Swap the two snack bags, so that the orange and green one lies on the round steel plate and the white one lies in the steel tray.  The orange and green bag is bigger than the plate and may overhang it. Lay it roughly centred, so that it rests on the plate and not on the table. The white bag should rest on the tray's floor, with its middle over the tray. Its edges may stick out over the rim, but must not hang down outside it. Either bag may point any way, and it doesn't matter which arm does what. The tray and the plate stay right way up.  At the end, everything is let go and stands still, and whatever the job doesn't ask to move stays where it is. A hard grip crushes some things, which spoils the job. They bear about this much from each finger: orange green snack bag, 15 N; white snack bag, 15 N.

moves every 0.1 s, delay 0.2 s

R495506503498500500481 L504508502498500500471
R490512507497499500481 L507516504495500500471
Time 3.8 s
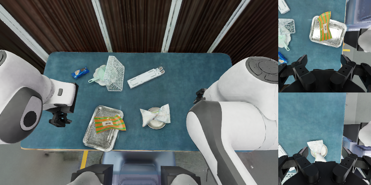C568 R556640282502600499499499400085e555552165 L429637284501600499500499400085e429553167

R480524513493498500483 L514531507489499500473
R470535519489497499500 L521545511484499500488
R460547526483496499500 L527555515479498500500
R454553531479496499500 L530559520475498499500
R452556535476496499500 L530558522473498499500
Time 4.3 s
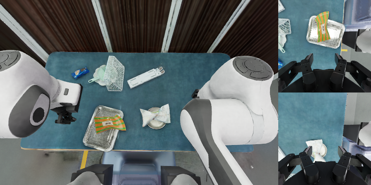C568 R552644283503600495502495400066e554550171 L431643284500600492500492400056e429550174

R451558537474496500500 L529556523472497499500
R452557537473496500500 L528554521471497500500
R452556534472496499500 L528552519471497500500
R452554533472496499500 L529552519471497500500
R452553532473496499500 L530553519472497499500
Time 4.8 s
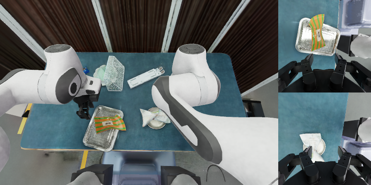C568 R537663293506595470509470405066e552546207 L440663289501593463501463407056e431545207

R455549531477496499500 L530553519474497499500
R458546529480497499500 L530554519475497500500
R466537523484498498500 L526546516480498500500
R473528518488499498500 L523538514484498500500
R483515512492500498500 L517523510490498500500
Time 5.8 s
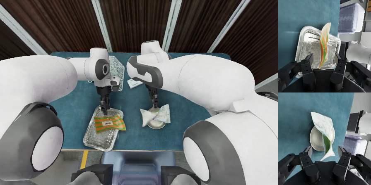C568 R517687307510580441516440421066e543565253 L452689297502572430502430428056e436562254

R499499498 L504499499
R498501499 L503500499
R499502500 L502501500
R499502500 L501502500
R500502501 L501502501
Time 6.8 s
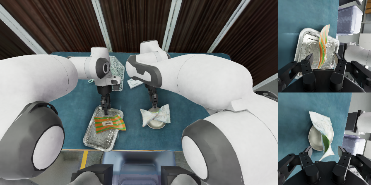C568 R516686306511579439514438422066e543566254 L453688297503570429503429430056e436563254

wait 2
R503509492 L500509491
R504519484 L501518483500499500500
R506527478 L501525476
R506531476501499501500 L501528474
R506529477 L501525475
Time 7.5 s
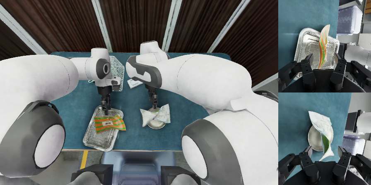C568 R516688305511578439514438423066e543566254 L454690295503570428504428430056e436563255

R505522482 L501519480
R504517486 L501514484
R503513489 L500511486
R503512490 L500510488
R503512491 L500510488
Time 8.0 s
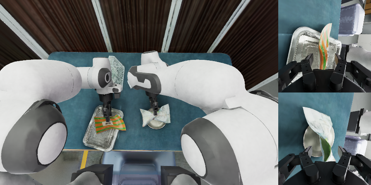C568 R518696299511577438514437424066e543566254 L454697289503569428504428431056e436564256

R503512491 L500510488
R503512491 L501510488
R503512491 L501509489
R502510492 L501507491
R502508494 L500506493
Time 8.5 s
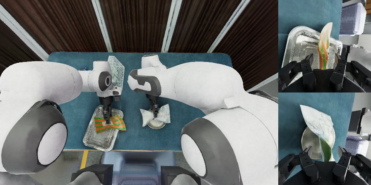C568 R518699296511578438514437424066e543566254 L454700286503569428504428431056e436564256

R502506496 L500504495
R501505497 L500504495
R501504497 L500504496
R501503497 L500504496
R502501497 L500503495
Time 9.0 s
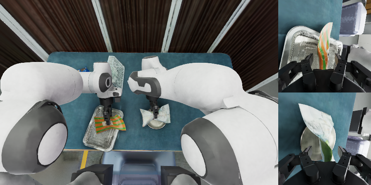C568 R518700295511578438514437423066e543566254 L454701285503569428504428431056e436564256

R502499498 L499501496
R501497499 L499498498
R501496500 L499497499
R501495500 L499496501
R501496500 L499496501
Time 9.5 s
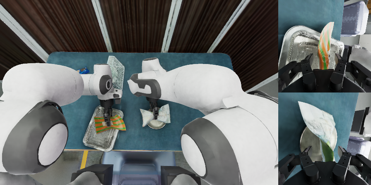C568 R518702295511579439515438423066e543566254 L454703284503570429505428430056e436564256

R501497500 L499496500
L499496500
L499497499
hold
hold
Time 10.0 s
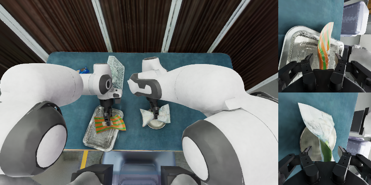C568 R519701295511579440515439422066e543565253 L454702284503571429504429430056e436564255

hold
hold
hold
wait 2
R500501500499500499466 L500501501500499500469
R500501500499500499466 L500501501500499500469
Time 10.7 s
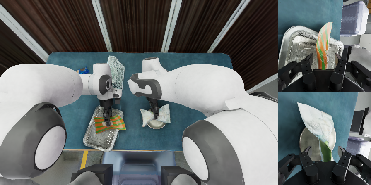C568 R519701295511579440515439422066e543565253 L454701284503571429504429430056e436563254

R500501500499500499468 L500501500500499500470
R500501500499500500484 L500501500500500500486
hold
hold
hold
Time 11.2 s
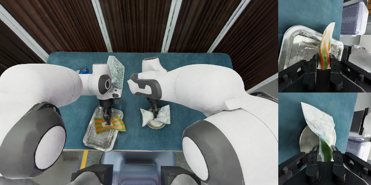C568 R519701295511579440515439422032e543565253 L454701284504571429505429430025e436563254

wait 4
R500501502
R500501502
hold
R500494502 L500494500
R500487501 L500487501
R500475501 L500475501
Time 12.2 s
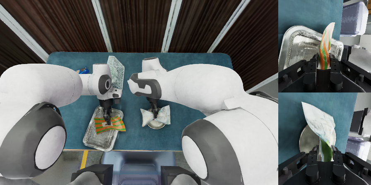C568 R519701294511579439515438423032e543566254 L454702284504571429504429430025e436563254

R500463500 L500463500
R500452500 L500452500
R500445499 L500445501
R499455497 L500457500
R498469495 L500471499
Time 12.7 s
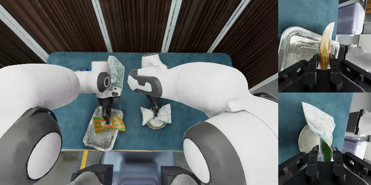C568 R519696295512577438515437424032e543565253 L454696284504570429504429430025e436561252

R498482494 L500485498
R498491492 L499494496
R498495491 L500497495
R498496492 L500497496
R498496495 L500496499
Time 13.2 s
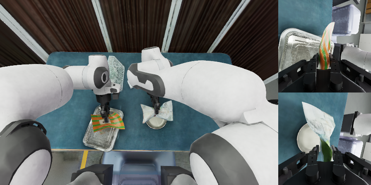C568 R519686296513578439515438423032e544560247 L454686284504571430503430429025e435557245

R498497498 L500496501
R499498501 L500496502
R499500502 L500497502
R499502502 L500497502
R499503502 L499499501
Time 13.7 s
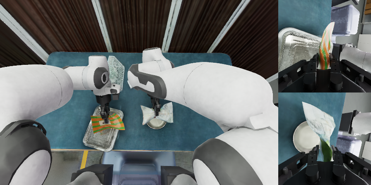C568 R519684294511578439515438423032e545559245 L454686284504570429504429430025e435556245

R499503502 L499500501
R499503501
R499502501
R499502501
hold
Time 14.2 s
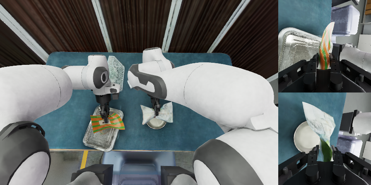C568 R519684294511579439515438423032e545559245 L454685284504571429505429429025e435556245

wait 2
R509500500500504499500 L510500501
R518499500500508499500 L518499503
R531497500500515499500 L535498505500499501500
R541495499500522499500 L548498509
R546492498501526499500 L562498512500499503500
R545489497501527498500 L570500514500500504500
R541488495502528498500 L575503515500499504500
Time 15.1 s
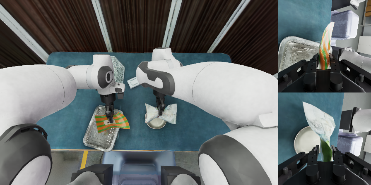C568 R526685295502578438506438422032e548558245 L463684284505571430506430429025e437556245

R536487495501527497500 L577506516499499504500
R533488494501527497500 L576508517499499504500
R532489495501527497500 L575510518498499504500
R531490495501527498500 L575511518498498504500
R531490495501528498500 L576512518498498504500
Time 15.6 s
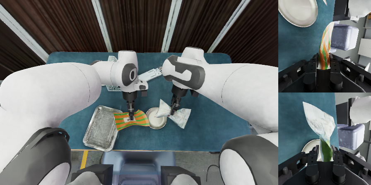C568 R541683295481578440480438425032e555556241 L490681288503573432510432427025e445560248

R532490495500528498500 L574520518498499503500
R532489495500528498500 L572527517
R531489496500527498500 L555540514
R531489496500527498500 L539550512
R531489496500527498500 L522549509
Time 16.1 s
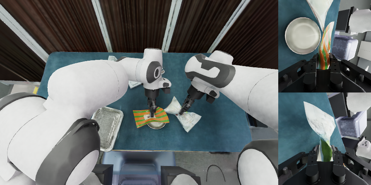C568 R553682295465578449458438434032e560554237 L513683291501574432513433427025e453568255

R531489496499528498500 L512545509
R533489496499528498500 L507536508
R535489496499528498500 L505528508
R538488496499527498500 L504519507
R540488496500527499500 L503514507
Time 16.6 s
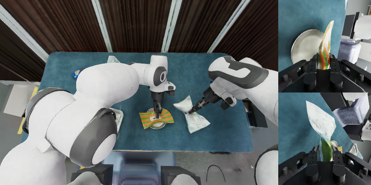C568 R567680295449578465437438453032e565552232 L522697292502571430514430430024e459579263

R536488496500523499500 L503512507
R531489497500519499500 L503512506
R518491497499513499500 L502512506
R506492499499508499500 L502512505
R498494500499504499500 L501510504
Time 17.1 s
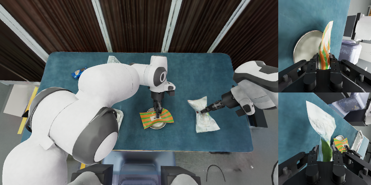C568 R582678294441579481426438473032e569551228 L523698293502571430514430430024e460581264

R496494500 L500507502
R496494500 L499504502
R496494499 L498501501
R496495499 L497500500
R496496499 L498499500
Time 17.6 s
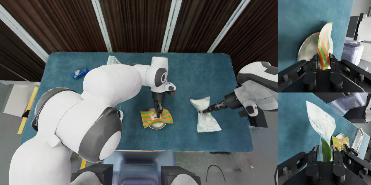C568 R584677294441579483425438476032e569551228 L524701294501572430514431429024e461583265

R498498499 L498499500
L498499500
R502501499
R503502499
R502501500
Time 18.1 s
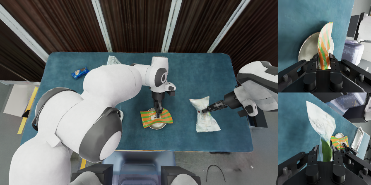C568 R582676294441579483424439477032e568550226 L524701294501572431514431429024e461583265

hold
hold
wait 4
R502501500
R502501500 L499499499501499500522
L499499499501499500522
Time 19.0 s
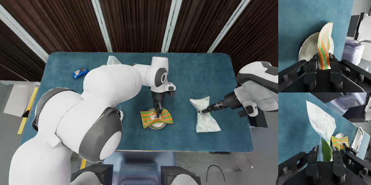C568 R582676294441579483424439477032e568550226 L524701294501572431514431429024e461583265

L499499499501499500520
L499498498500500500507
L499498497
L499497497
L500497498
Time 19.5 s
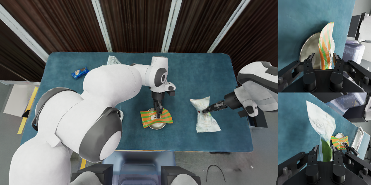C568 R582676294441579483424439477032e568550226 L523702295501573431514432428046e461583265

L500498498
hold
hold
hold
L501497504
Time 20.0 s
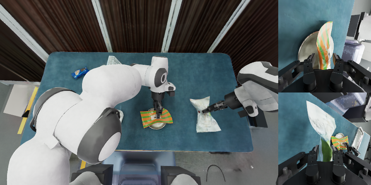C568 R582676294441579483424439477032e568550226 L523701294501573431514432428046e461582264

L501492509
L501482518
L500472527
R491500500 L488459528
R481500499 L476451527
R462500497 L460449518
R445500495 L448449509
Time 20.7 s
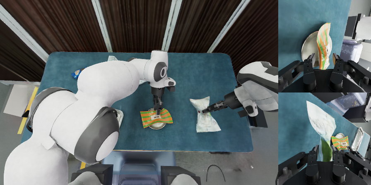C568 R582676294441579483424439477032e568550226 L522693300502573432514432428046e459580264

R427499493 L437461501
R416495490500503500500 L429473493
R412491487501504500500 L424484489
R412489485501504499500 L423491487
R414489484502505499500 L423494488
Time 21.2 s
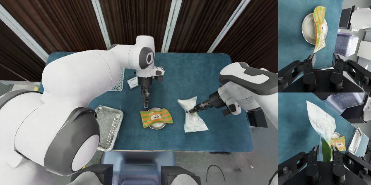C568 R567679294442579480426438475032e565549226 L505679305502573432514432428046e451571259

R416490484502505499500 L425494489
R418492484502505499500 L426494491
R420493483501505499500 L427493492
R421493484501505499500 L428493493
R422494484500505499500 L428493493
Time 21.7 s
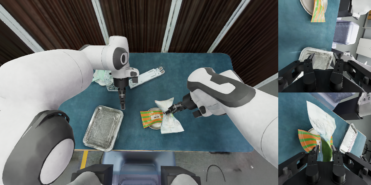C568 R533678292442579480426438474032e557546218 L473676301501572431514431429046e441562252

R423494484500504499500 L429493494
R424494484500504499500 L429494495
R425494485501504499500 L429494495
R426495486501505499500 L429494496
R426496487500505499500 L429494496
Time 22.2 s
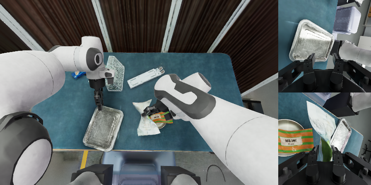C568 R506677290442579480426438474032e551546215 L447675299501572431514431429046e434558248

R425497490500504500500 L429493496
R423498493499504500500 L429493497
R422501495499504500500 L429493497
R422507496498504500500 L429493497
R421512496498504501500 L429493498
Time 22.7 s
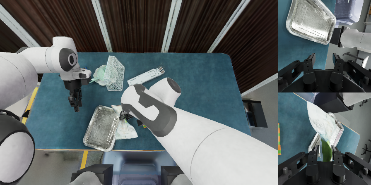C568 R475675284442580482425440473032e545547215 L416673297501572431514432428046e427556245

R431530497498505501500 L435494501
R440545499497505501500 L441494504
R460556500497504500500 L454495507
R474561502497504500500 L464497509
R485552504498503501500 L478499510
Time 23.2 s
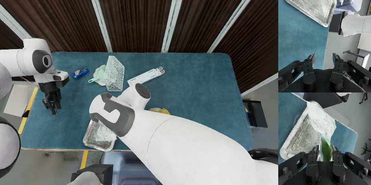C568 R450682282442580483425440473032e536551226 L391671293502573431514432428046e421556244

R491540505499503501500 L487501511
R492525504500503501500 L493502511
R493515504501503501500 L494503511
R494505502501503502500 L494503511
R496500501501503501500 L494503511
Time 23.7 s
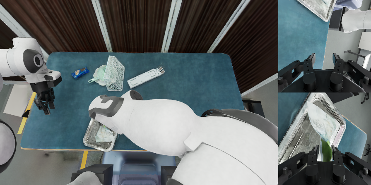C568 R446700282443580481424440475032e529561241 L385670293502573432514433427046e419556243

R497500500 L495503510
R497500500 L497502507
R497499500 L499501503
R497499500
R498500500 L501498499
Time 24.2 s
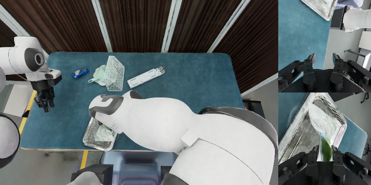C568 R445701283442580482424439475032e528562243 L384671295501573432514432428046e419558246

L501497498
L501497498
L501497498
L501498498
L501498498
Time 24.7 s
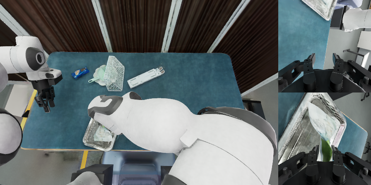C568 R444701283442580483424440477032e528562243 L384671296501572431514431429046e419558247

L501498498
L501498498
R500500500500500500528 L500498498
R500499500500500500528 L500498498
R500499500500500500526 L501498498
R500499500500500500513 L501499498
L501500498
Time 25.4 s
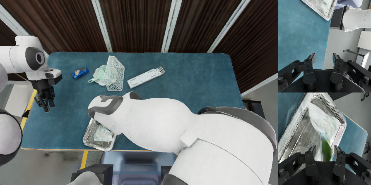C568 R444701283442580483424439477053e528562243 L384670296501572431514432428046e419558247

L501501498
L501501498
hold
hold
hold
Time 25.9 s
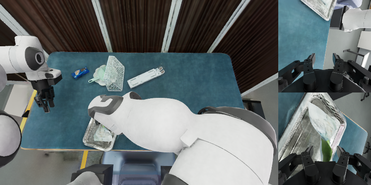C568 R444701283442580483424439477060e528562243 L384670295501572431514432428046e419558246

hold
R504495501
R507490502
R515480504
R523469505
R536456506500499498500
R550448504500498494500
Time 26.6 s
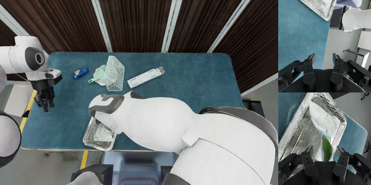C568 R445700285441579485424439477060e529561242 L384670295501572431514432428046e419558246

R563444503502499488500
R570443501503500483500
R572444498504500480500
R572446496504500478500
R567453495503501480500
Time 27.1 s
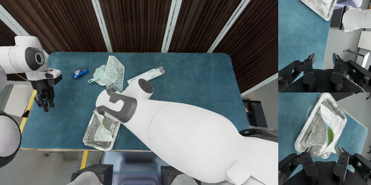C568 R460685292449585487419447474060e537553230 L384670295501573431514432428046e419558246

R563459496502501483500
R553469495501501487500
R544477494501501489500
R532486491500502492500
R522493489499502494500
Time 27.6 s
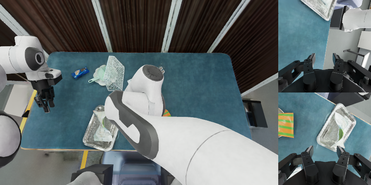C568 R478669296465593492411465471060e545546213 L384670295501573431514432428046e419558246

R516497488498501495500
R515498488498501495500
R514498489498501495500
R514497489498501496500
R512497491499501497500
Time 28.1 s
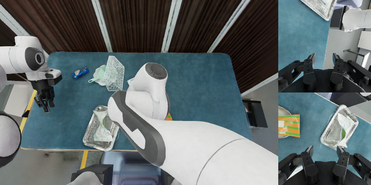C568 R482667296468594493410467471060e546545210 L384670295501573431514432428046e419558246

R508496493
R504497495
R500498497
R497500499
R497501500
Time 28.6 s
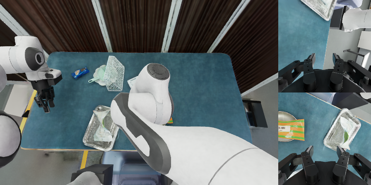C568 R486666293471595492409470473060e547545207 L384670295501573431514432428046e419558246

R497502501
R498502502
R499502502
R499502502
R499502502
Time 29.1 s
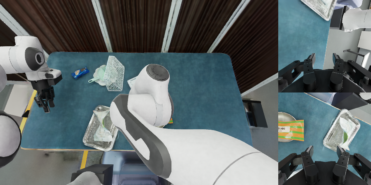C568 R485666293471595492409470472060e547545206 L384670295501573431514432428046e419558246

R498502502
R498502502
R498502502
R498502502
R498502502
R498502502
R498501503
R498500503
R498499503
R498499503
R499499502
